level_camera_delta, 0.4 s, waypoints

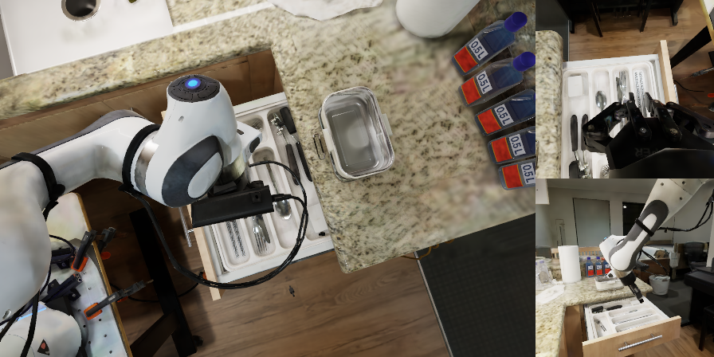R -58 734 19, 10 88 -47, -98 0 -20, 21. Camera 772, 1 99 13, 100 -1 0

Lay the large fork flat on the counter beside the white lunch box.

R524628520497488500501
